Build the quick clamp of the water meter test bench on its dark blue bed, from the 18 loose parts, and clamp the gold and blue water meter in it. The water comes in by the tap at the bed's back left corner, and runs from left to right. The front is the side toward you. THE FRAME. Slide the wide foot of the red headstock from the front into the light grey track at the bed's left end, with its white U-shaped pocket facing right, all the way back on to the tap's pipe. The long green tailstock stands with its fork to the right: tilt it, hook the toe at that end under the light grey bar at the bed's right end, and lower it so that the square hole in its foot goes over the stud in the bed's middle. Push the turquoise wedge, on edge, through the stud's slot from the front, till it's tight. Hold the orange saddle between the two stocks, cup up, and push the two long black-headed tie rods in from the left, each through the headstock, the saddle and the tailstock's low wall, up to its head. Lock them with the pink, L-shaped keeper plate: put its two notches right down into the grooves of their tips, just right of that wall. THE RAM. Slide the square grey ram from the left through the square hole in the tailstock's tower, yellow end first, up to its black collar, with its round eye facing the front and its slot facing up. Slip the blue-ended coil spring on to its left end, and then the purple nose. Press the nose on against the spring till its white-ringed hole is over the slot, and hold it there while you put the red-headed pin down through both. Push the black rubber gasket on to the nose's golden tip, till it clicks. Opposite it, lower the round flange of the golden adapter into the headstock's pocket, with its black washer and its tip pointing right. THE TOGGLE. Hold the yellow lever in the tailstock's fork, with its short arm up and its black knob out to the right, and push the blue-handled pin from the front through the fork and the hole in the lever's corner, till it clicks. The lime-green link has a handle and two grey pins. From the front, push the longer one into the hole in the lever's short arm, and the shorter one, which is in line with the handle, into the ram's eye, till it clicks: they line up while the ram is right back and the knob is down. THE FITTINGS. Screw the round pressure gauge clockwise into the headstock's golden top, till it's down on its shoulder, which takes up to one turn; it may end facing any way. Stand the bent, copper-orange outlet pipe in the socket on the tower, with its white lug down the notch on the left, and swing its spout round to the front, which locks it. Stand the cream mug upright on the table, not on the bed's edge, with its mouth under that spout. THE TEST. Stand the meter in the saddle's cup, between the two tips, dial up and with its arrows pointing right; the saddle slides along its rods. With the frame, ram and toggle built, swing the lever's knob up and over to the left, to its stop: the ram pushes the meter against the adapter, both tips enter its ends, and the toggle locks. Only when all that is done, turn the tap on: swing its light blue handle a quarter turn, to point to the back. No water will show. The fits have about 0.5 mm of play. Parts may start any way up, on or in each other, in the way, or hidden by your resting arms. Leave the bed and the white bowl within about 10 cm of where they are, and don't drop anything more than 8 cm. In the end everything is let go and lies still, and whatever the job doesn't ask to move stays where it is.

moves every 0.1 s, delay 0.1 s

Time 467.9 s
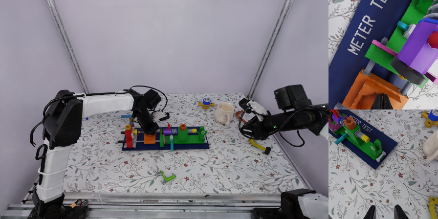C539 R575612357457574551576499565021 L484646380522596515551501414000

L503506502
L502506501
L502507500
L501506500
L502506500
L501506500
L501506500
L501506500
L501506500
L501506500
L501506500
L501506500
L501506500
L500507500499499501500
L497507500
L497507500
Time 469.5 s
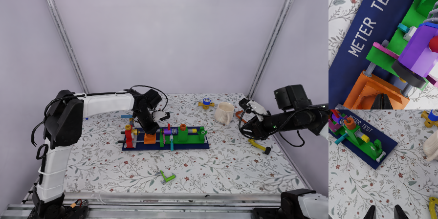C539 R575612357457574551576499565021 L485646381522596515551501414000

L498507500
L499507499
L499507499
L498507499
L498507500
L499507499
L499507499
L499507499
L498507500
L498507499
L499507499
L499507499
L498502500500500500500
L497498502501501500500
L495499501
L493501501501500500500
L492504501
L491506500
L491507500
L491508500499500501500
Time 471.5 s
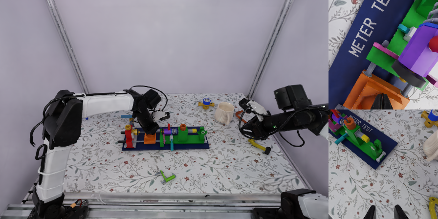C539 R575612357457574551576499565021 L485646381523596516552502414000

L491508500
L491507500
L491508500
L491508500
L491508500
L491508500
L491508500
L491508500
L491508500
L491508499
L491507500
L491507500
L491507500
L495501500499500501500
L500494500500500500500
L499493501
L497491501501501500500
L492493501
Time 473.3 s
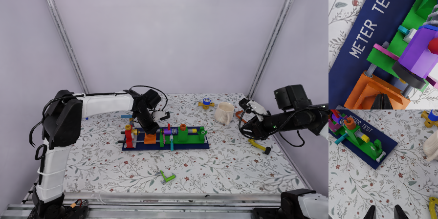C539 R575612357457574551576499565021 L485646381524596516551502414000

L488494500
L487497500
L486500500
L486500500500500500500
L486503499
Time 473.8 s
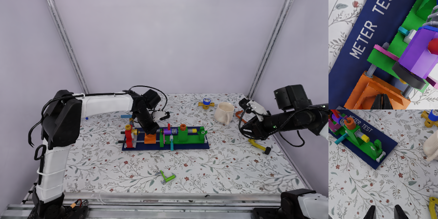C539 R575612357457574551576499565021 L485646381525595517551502414000

L486506499
L485506499
L486507498498500503500
L487508498498500504500
L487508498498500504500
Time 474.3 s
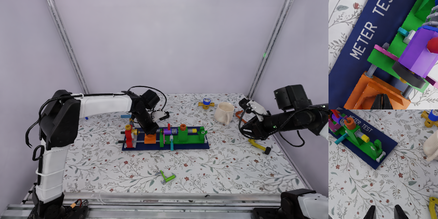C539 R575612357457574551576499565021 L485646381527595518551502414000

L487508498498500504500
L487508498498500504500
L487508497498500503500
L487508497498500503500
L487508497498500503500
L487508497498500503500
L487508498498500504500
L487508498498500504500
L487508498498500504500
L487508497498500503500
L487508497498500503500
L487508497498500503500
R512508501496499497500 L493502496498500503500
R524517501491498493500 L498495494498500502500
R535524504487497490500 L498491495
R538525505486496489500 L497486495
R536522504488494489500 L494482496
R525515501492494492500 L493482496
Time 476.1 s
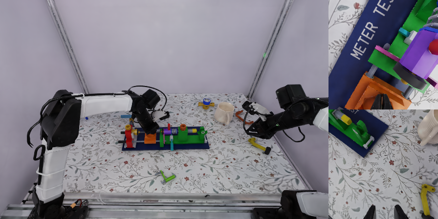C539 R586619360465584542578501563021 L485645382526595518552502414000

R525515501492494492515 L492475495
R529517503491495491515 L492468496500499501500
R536521507489496490510 L491461496
R539526508488496489500 L488457503503495501500
R539527507488496489500 L485456509504492500500
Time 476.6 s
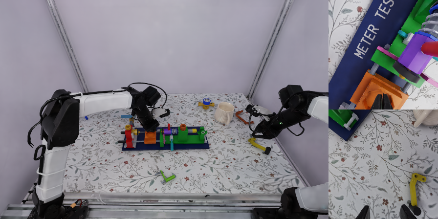C539 R597627363472591531576502565036 L486641382525595518552502415000

R538526507488496489500 L482454515506490500500
R527517503491496492500 L483460512505492500500
R525518502491497493500 L476461519506488499500
R525520502491497493500 L470463525507484499500
R527521504491498493500 L468463529508483499500
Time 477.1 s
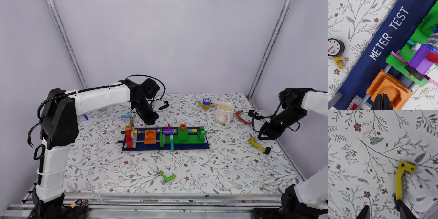C539 R609637367480596520575502566036 L484634387524594524559506419000

R524523503491499494500 L464462534510480498537
R520521503493499495500 L461464535511479498537
R515515504496499496500 L464469529510481498529
R511513502496499497500 L462468531512480498500
R508513499496499498500 L460468531513479497500
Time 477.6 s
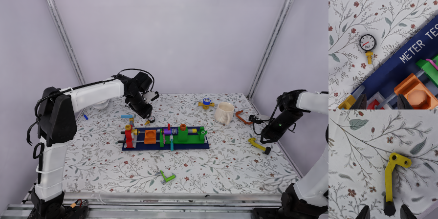C539 R615646369485598511576505565036 L475630399518592536575511434037

R505510498497499499500 L463470526512481497500
R504507497497499499500 L458472526512480497500
R503504496 L455470526513478497500
R503503495497499499500 L459468522513481497500
R502503494497499500500 L456467522514480497500
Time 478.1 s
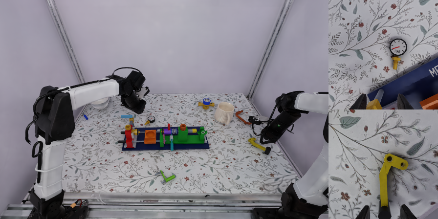C539 R616648370486599510576504565036 L464631409509588546587516453037

R502503494497499500500 L453467522515479497500
R502502495 L457468518514481497500
R501501496 L453470519515480497500
R500500496 L451471519516479496500
R499500497 L456470515515481497500
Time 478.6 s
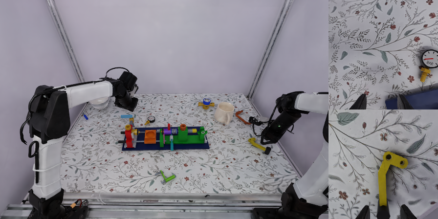C539 R617649370487599509575504566036 L451632416499584555595519474037

R499500497 L453470516516480497500
R499499498 L451470516518479497500
L455471512516481497500
L450472512517479497500
L449472512518479497500
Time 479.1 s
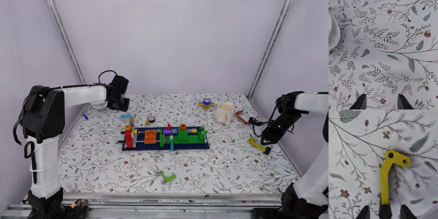C539 R617649369486599508575505566036 L437635421487578561598519496037

L453472509517481498500
L450474508517480498500
L449474508519479498500
L453474506518480498500
L450477504518480498500
